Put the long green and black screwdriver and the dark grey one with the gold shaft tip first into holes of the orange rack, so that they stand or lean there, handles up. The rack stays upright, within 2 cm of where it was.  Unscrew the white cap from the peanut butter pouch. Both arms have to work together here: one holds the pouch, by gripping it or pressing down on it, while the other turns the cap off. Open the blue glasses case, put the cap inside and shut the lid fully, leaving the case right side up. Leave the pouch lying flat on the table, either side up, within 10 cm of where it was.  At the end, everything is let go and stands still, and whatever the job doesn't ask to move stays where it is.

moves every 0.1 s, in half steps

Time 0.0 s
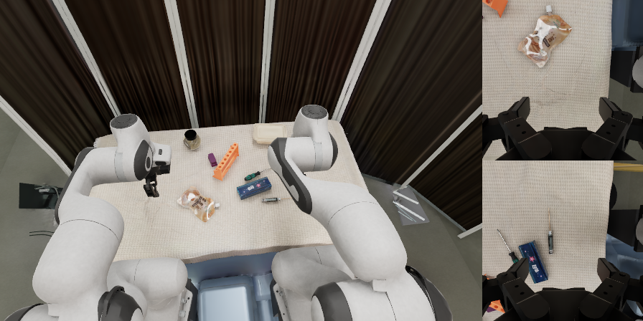C555 R544712381499600501507501400085e553627262 L419712371501600499507499400085e427627253

R491520507500500496460
R484540514501500492460
R476568519500498486460
R471594523498500482473
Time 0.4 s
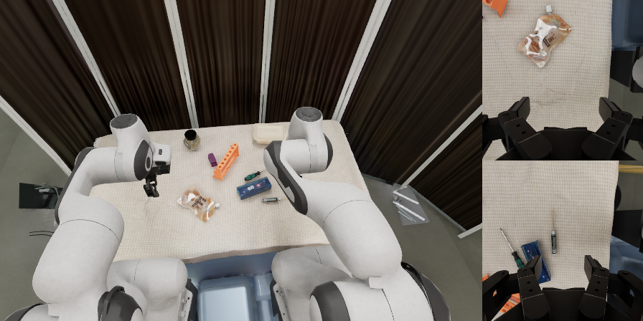C555 R541715383502600504508503400048e552627264 L419712371501600499507499400085e427627253

R475600523496500479488
R479606524496500479500
R481606522496498479500
R483608522496498479500
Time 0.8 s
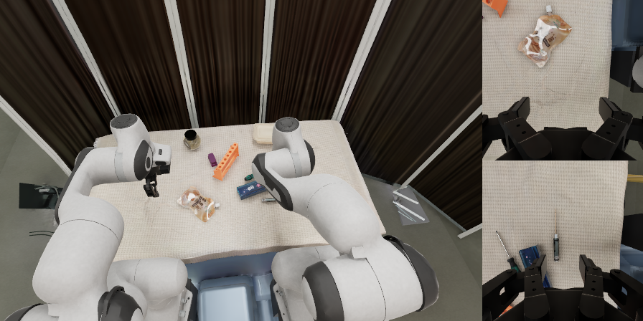C555 R537729386511599504509503400041e549623274 L419712371501600499507499400085e427627253

R490584517498500484500
R492586515498500484500
R496590516498500482500
R496600516498500480500
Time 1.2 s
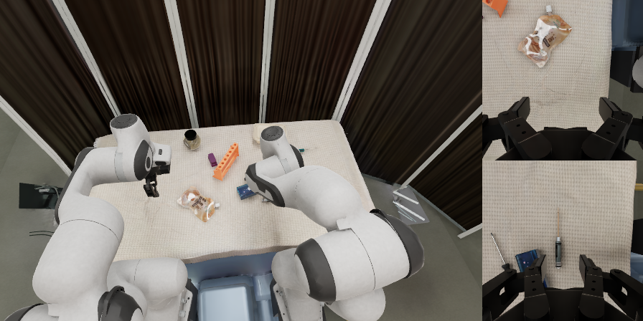C555 R535740389520598504510503401041e546620284 L419712371501600499507499400085e427627253

R497584510498500486500
R495590510498500486500
R497594510498500486500
R497602512498500484500
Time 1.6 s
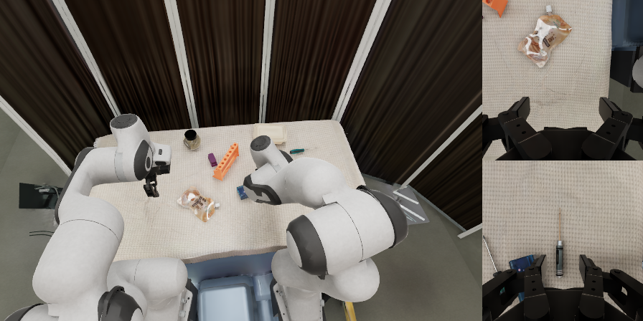C555 R534749390526596505510502401041e544619295 L419712371501600499507499400085e427627253

R495584508497500488500
R495582510495500489500
R497574512497500490500
R496570516497500490500
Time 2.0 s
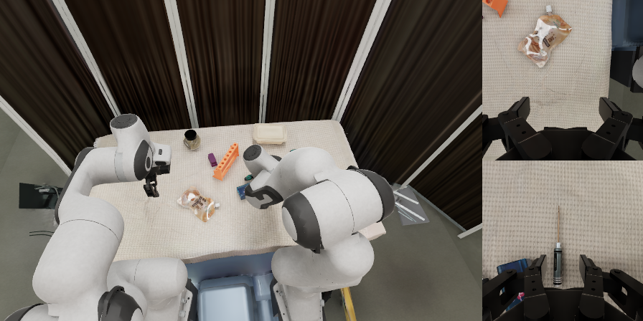C555 R533761390534594505511501401041e543620308 L419712371501600499507499400085e427627253

R495566513497502492500
R495554511
R497548510498502496500
R499540510
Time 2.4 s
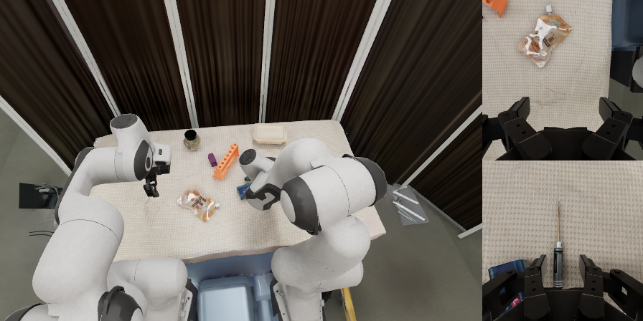C555 R533767390537593505511500401041e543622317 L419712371501600499507499400085e427627253

R499538508498500496500
R499536508
R499536508498500496500
R501536506
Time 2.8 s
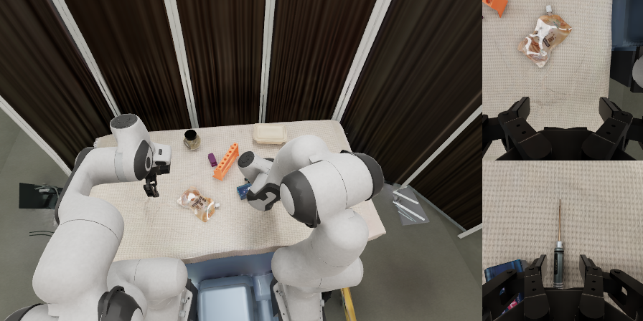C555 R532770391539592505511500401041e543623321 L419712371501600499507499400085e427627253

R501534506
R502528504
R501522506
R501518506
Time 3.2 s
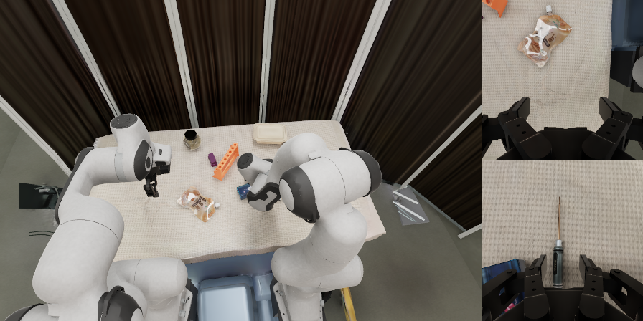C555 R532772390539592504511500401041e543624324 L419712371501600499507499400085e427627253

R503516506
R503516506
R504516504
R504514504
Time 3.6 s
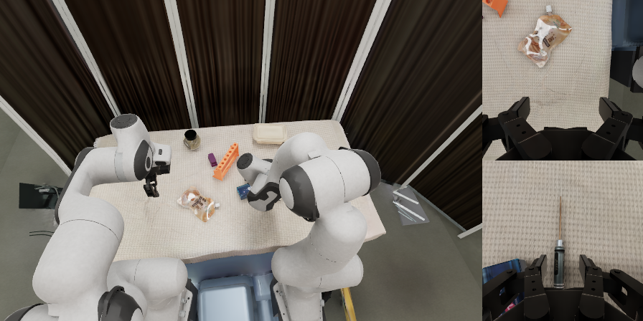C555 R532773391540592505511500401041e543624325 L419712371501600499507499400085e427627253

R504512502
R504508502
hold
hold
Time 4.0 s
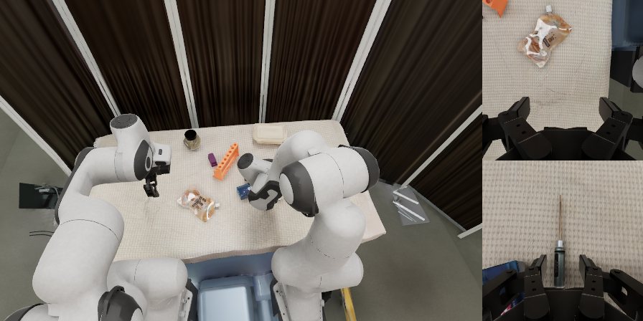C555 R533775391540592504511499401041e544625327 L419712371501600499507499400085e427627253

R500496500
R500494500
R500494500
R500494500
R500494498
R500496498
R500496498
R500496498
R498506504
R495518508500502500500
R493528509
R491540511500504500500
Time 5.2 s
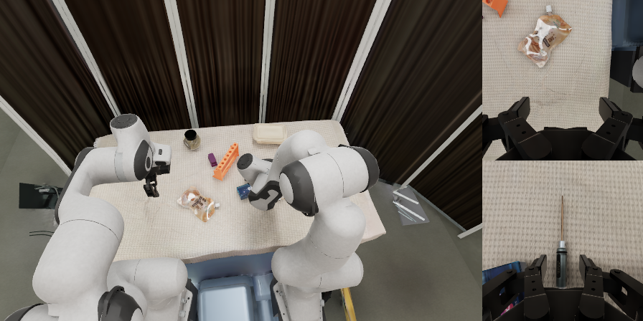C555 R533775392540591505511500401041e544625327 L419712371501600499507499400085e427627253

R491548509
R489552507
R489550505
R489544505
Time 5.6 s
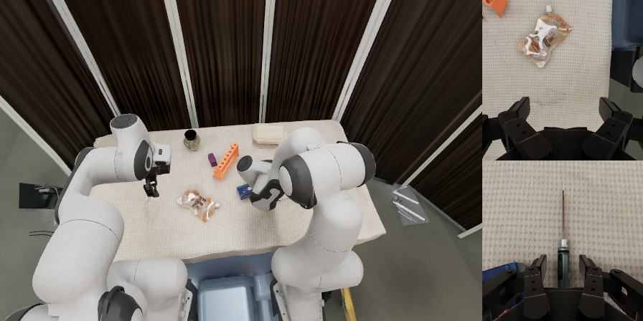C555 R533780393540591505510501400041e544627333 L419712371501600499507499400085e427627253

R492534501
R496528498
R496520498
R494516499
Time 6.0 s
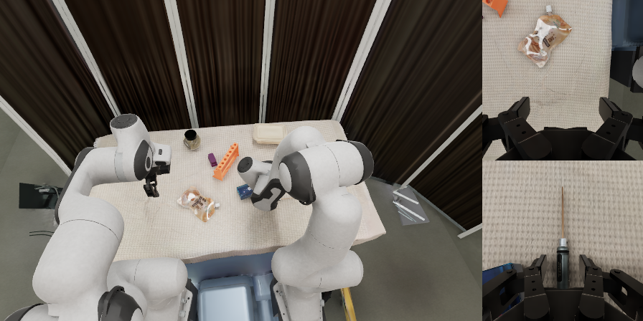C555 R533782392540591504509500400041e544629335 L419712371501600499507499400085e427627253

R492516499
R492514499
R492514499
R492514499
R494514499498500500460
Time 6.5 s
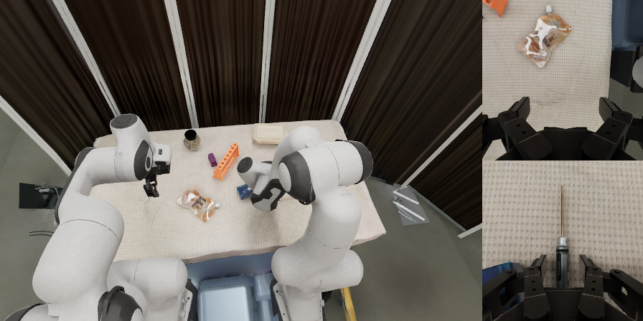C555 R533782392540591504509500400041e544629336 L419712371501600499507499400085e427627253

R496512502498500500460
R498508502500500500460
R500504504500500500475
R500502500500500500483
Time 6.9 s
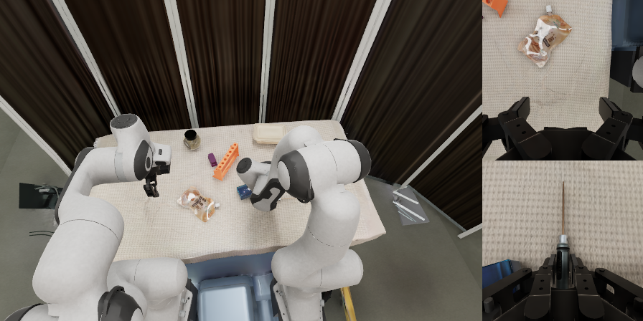C555 R532784392540591504509500400017e544629337 L419712371501600499507499400085e427627253

R500502500500500500483
R500502500500500500483
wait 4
R500486500
R500472500
R498446502501502508490
R496422502504502519490
R493394509507502529490
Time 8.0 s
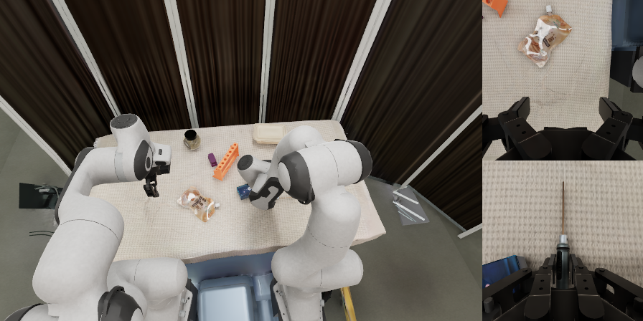C555 R530781394535594503507500400017e544628334 L419712371501600499507499400085e427627253

R499374510508502533490
R503368508510502533490
R502372504513502532490
R495380508512502534490
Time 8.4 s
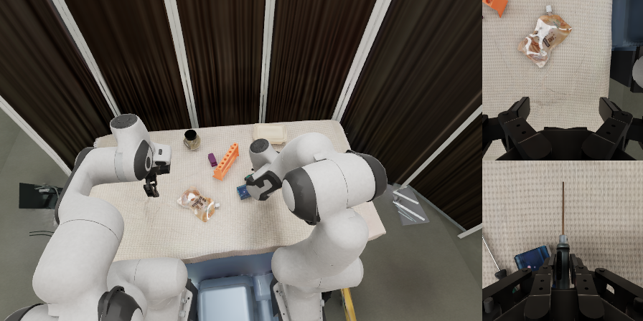C555 R527766400517598505504505400017e544623320 L419712371501600499507499400085e427627253

R489386511512502536490
R481386522512502540490
R472384531511502543490
R461380542509502549490
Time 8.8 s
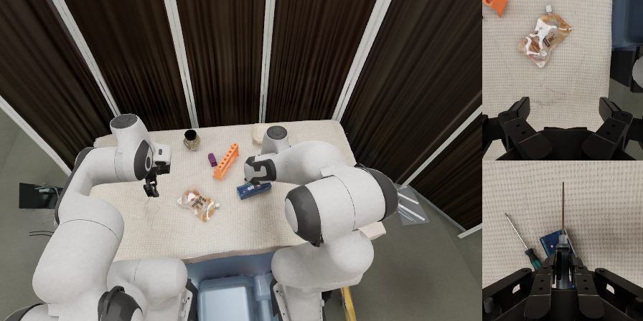C555 R525753405499600510499510400017e545620309 L419712371501600499507499400085e427627253

R450376553507502551490
R441376562506500555490
R434380567506500557490
R430386573506500557490
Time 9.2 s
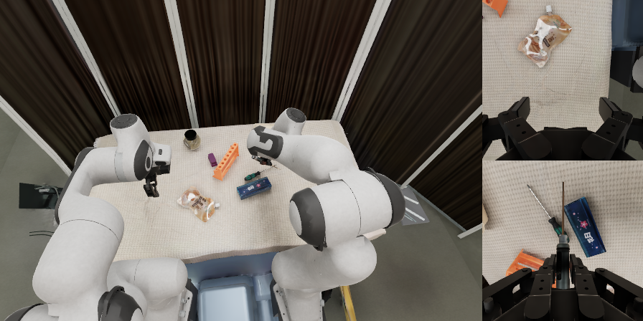C555 R518735418471595514491512401017e547620307 L419712371501600499507499400085e427627253

R425392578506500559490
R420404586506498559490
R417412594506498559490
R421428594504496555490
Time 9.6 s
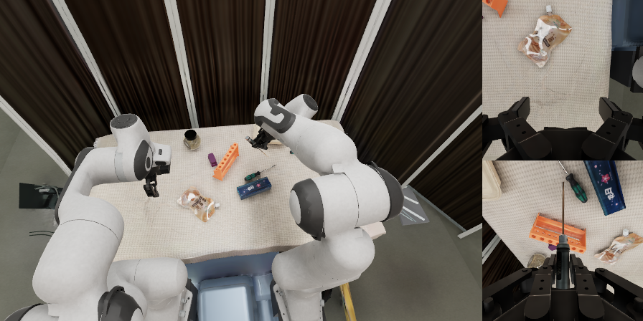C555 R509722430447583516485510402017e547621313 L419712371501600499507499400085e427627253

R424440590505496551490
R429446583505496547490
R427458581505496545490
R427464581507494547490
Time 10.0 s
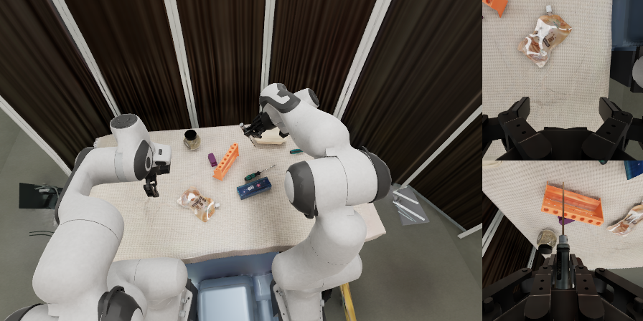C555 R501719442432571516482505402017e546624325 L419712371501600499507499400085e427627253

R431468579507494545490
R440486568507496543490
R452498557508496541490
R461502544508496537490
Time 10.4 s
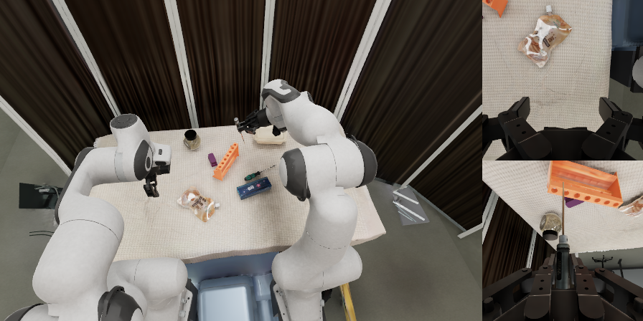C555 R494724451421560515481500402017e545629337 L419712371501600499507499400085e427627253

R468496535510496533490
R475480527511498527490
R476470519511498525490
R478464514511498525490
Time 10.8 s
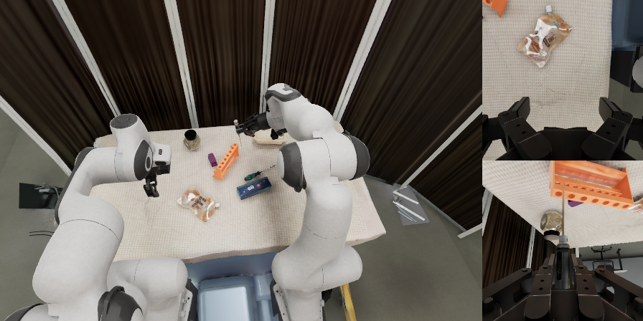C555 R492730455417553514481497402017e545634344 L419712371501600499507499400085e427627253

R479462510514498524490
R481462508514498524490
R481464508512498523490
R479464510512498523490
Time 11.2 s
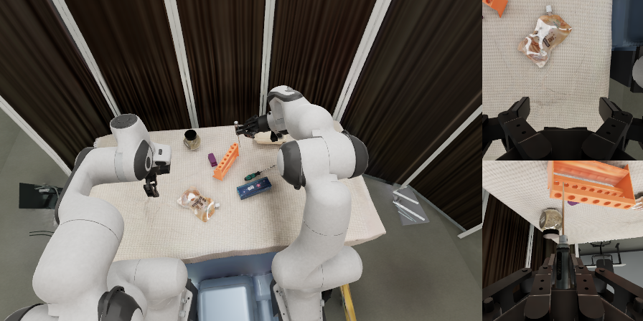C555 R492733455414550514482496402017e546635346 L419712371501600499507499400085e427627253

R481464510512500521490
R481458512514500520490
R481452510514500518490
R481446510514498516490
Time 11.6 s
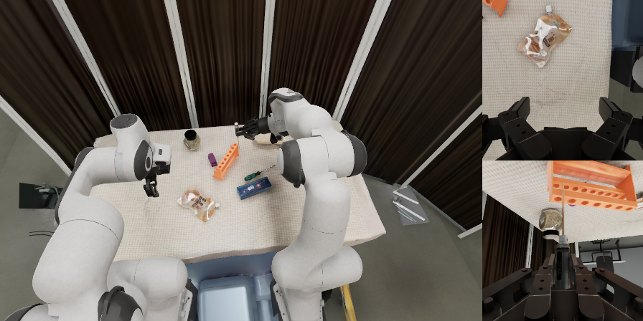C555 R492735455413548514482496402017e546637348 L419712371501600499507499400085e427627253

R481442508512498515490
R481442508512500515490
R483444508512500515490
R487452505511500511490
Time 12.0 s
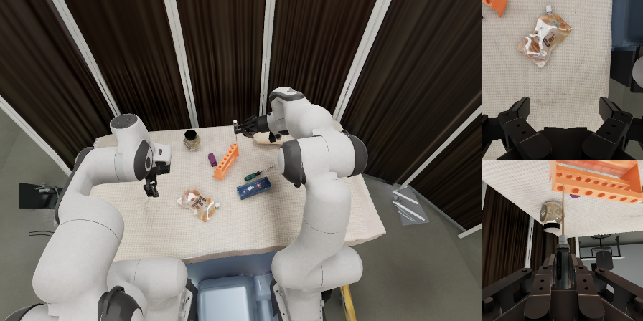C555 R490732456411543515482498402017e546637348 L419712371501600499507499400085e427627253

R494464499507500507490
R498476496
R499488494
R499498492
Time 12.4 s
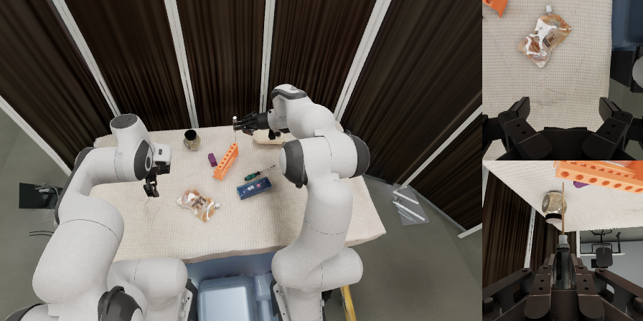C555 R490727457410540516482501402017e547636347 L419712371501600499507499400085e427627253

R499504490
R501508490
R501506492
R503502494
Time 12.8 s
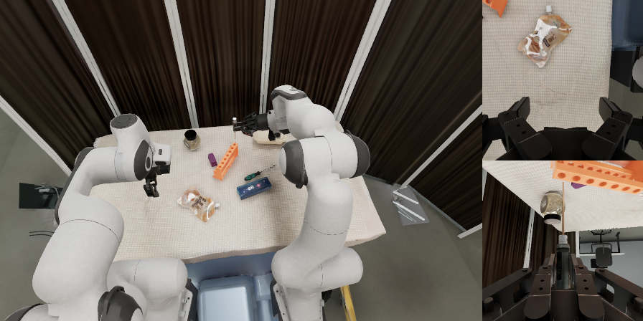C555 R490728456410540516482500402017e547636347 L419712371501600499507499400085e427627253

R502500498
hold
hold
hold
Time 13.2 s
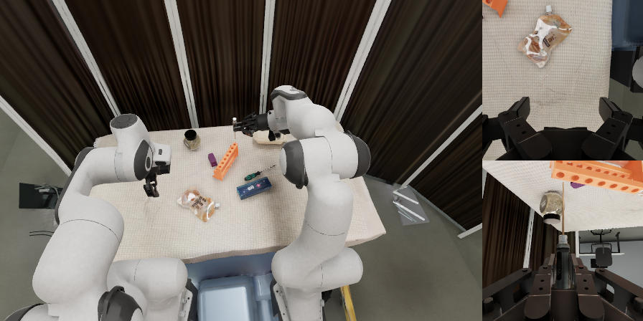C555 R490728456410540516482500402017e547635346 L419712371501600499507499400085e427627253

hold
R502502502
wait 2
R498506504
R493512505
R489516507
R487520509
R487520509
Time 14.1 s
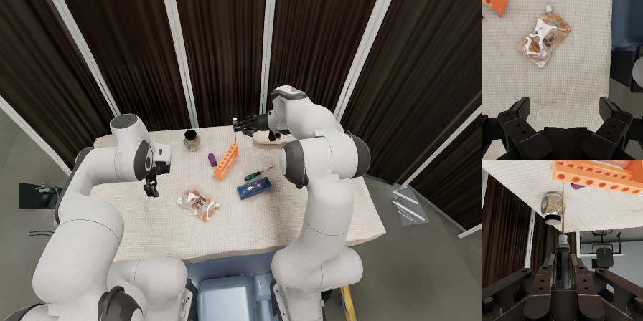C555 R490728456410541517482500402017e547635346 L419712371501600499507499400085e427627253

R487520509
R487518509
R487516509
R487516509
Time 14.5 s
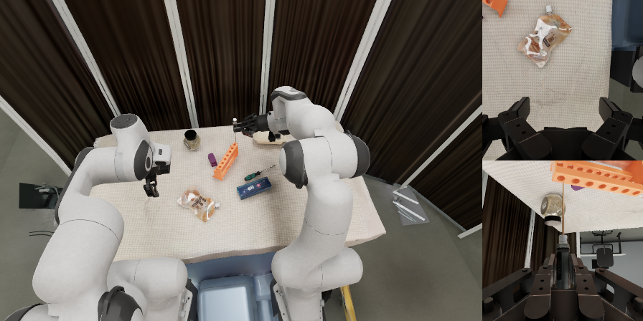C555 R490729456410541517482500402017e547636347 L419712371501600499507499400085e427627253

R487514509
R489512509
R493508509
R497502512
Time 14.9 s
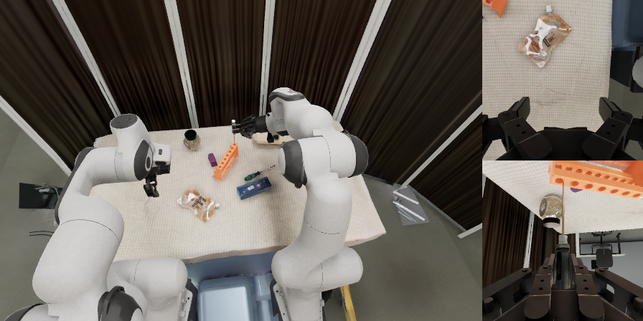C555 R488731456410541516482500402017e546636348 L419712371501600499507499400085e427627253

R499498510
R501496508
R502498504
R500498500
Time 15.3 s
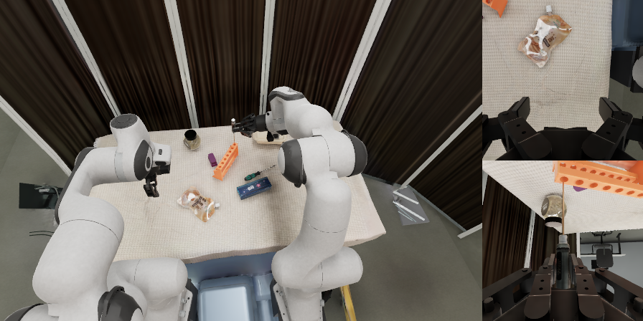C555 R488731457410541517482500402017e546637349 L419712371501600499507499400085e427627253

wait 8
R500504496
R500508496
R500514498500500502490
R500518500
R500524504
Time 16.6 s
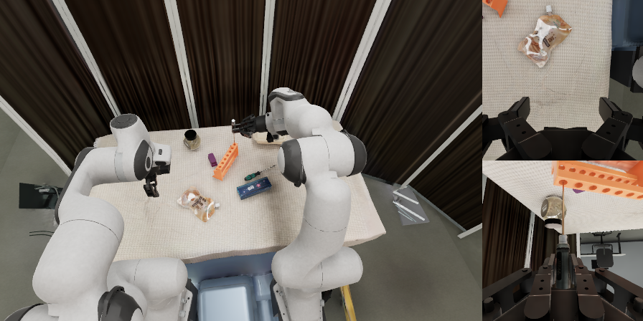C555 R488733457410541516482499402017e546638349 L419712371501600499507499400085e427627253

R499530506
R501536508
R501542512506500501490
R500546514506500501490
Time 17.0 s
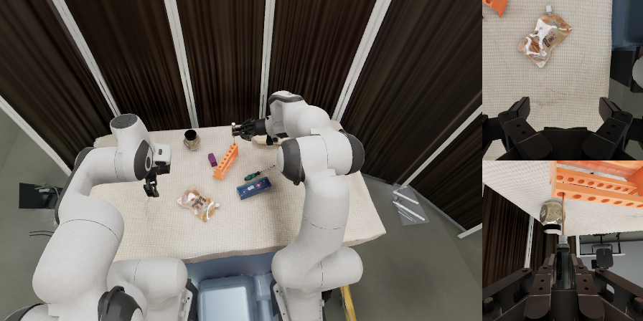C555 R488738457410541516482499402017e546640352 L419712371501600499507499400085e427627253

R500550516506502501490
R500550518
R500546516
R500534516
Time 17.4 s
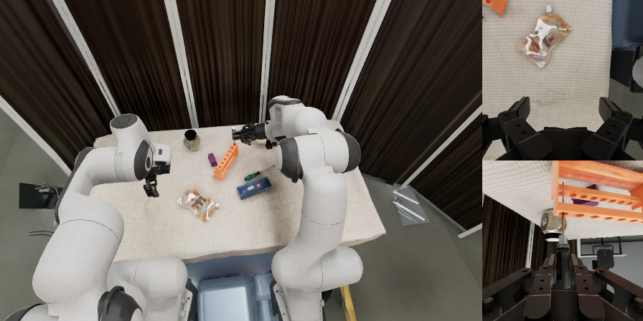C555 R488745457410540517481499402017e546643355 L419712371501600499507499400085e427627253

R500526514
R500520514
R501516512
R501514506
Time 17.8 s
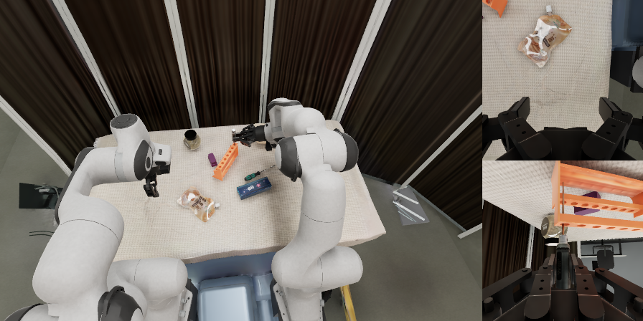C555 R488749458410540517481499402017e546645357 L419712371501600499507499400085e427627253

R502514500504500498490
R502514496
R503512494502498498490
R503508494
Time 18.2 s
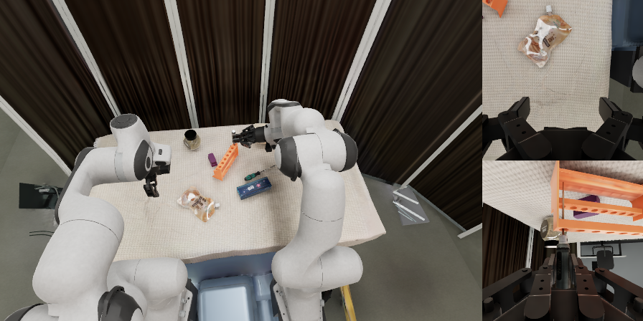C555 R488750457410541516482499402017e546646358 L419712371501600499507499400085e427627253

R502506496
R502504496
R502502496
R502502496
R502502496
R502502496
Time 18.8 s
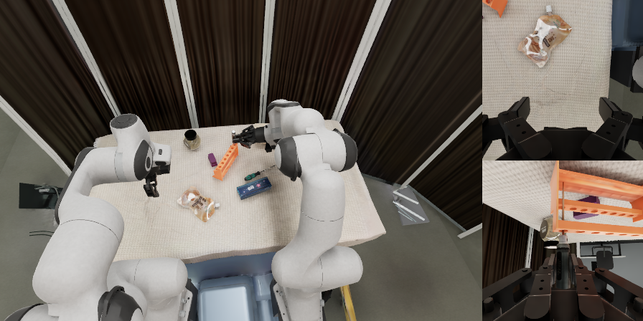C555 R488751457410541516482500402017e546646358 L419712371501600499507499400085e427627253

R504502496
R504502496
R504502496
R502502496
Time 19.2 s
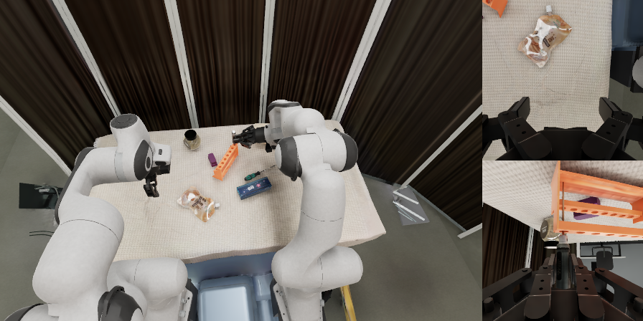C555 R488751457410541517482500402017e546646358 L419712371501600499507499400085e427627253

hold
hold
hold
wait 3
R502498498500500500540
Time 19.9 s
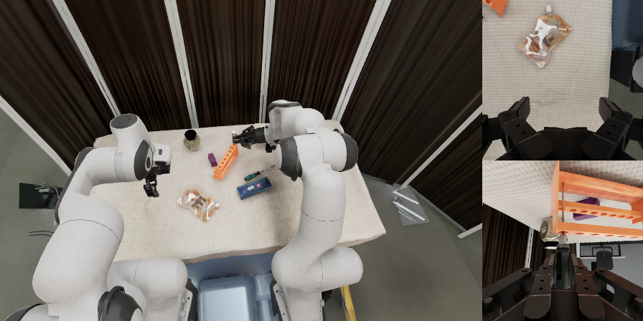C555 R488751457410541516482500402017e546646358 L419712371501600499507499400085e427627253

R502498500500500500540
R500498500500500500540
R500498500500500500535
R500498500500500500523
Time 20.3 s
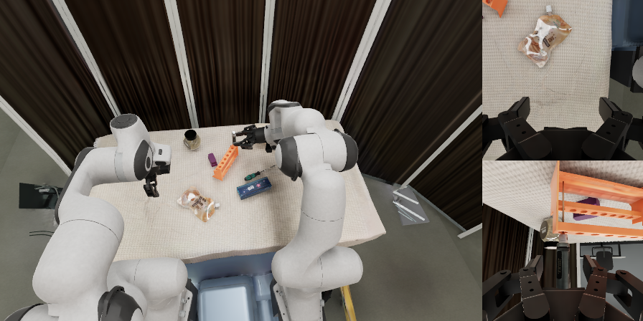C555 R488751457410541516482500402056e546646358 L419712371501600499507499400085e427627253

R500498500500500500511
hold
hold
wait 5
R517490496 L507518507498506500460
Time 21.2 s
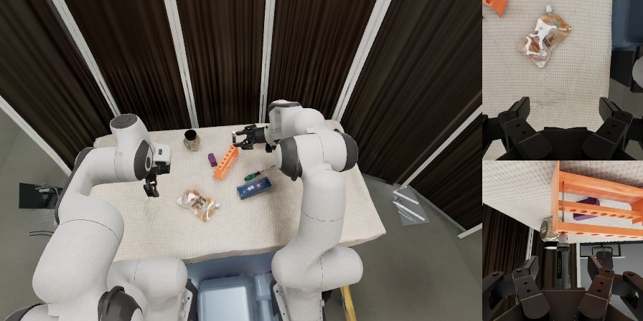C555 R488751457410541516482500402062e546646358 L419712371501600499507499400085e427627253

R533484494 L515538514496512500460
R553474490 L524564523494520499460
R568466483 L533588532492526499460
R562466481 L531586530492526499460
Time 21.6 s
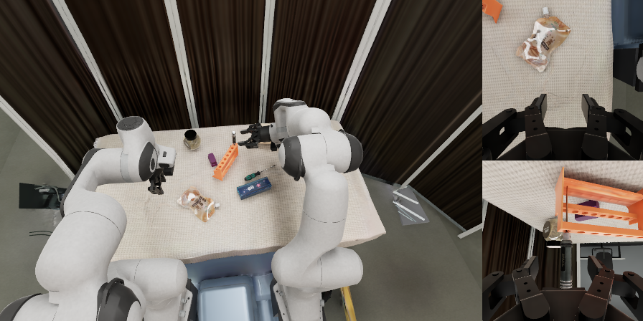C555 R495749457411541517482502402062e549644356 L422718373501600497500497400038e426625258

R548474469496498500478 L533592532490526499460
R529484459494496497478 L533592534490528497469
R515490451494494495480 L532592536492528497483
R497498435493492493495 L534596536492530497500
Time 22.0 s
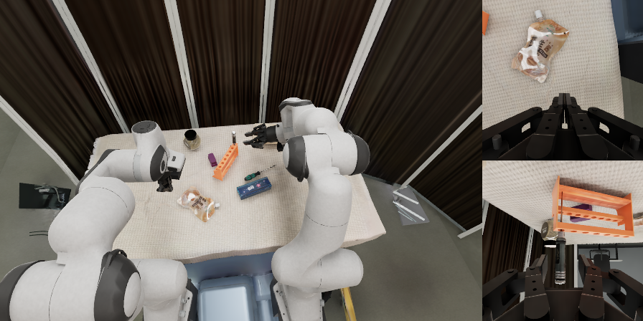C555 R501747453411543515484502401040e550641353 L426730377501600493487493401001e425622270

R486506422493490493500 L537598534490530495500
R479510415493490491500 L537596534490530495500
R470516408493488489500 L539596534490530495500
R462520405493488487500 L538596538490530495499
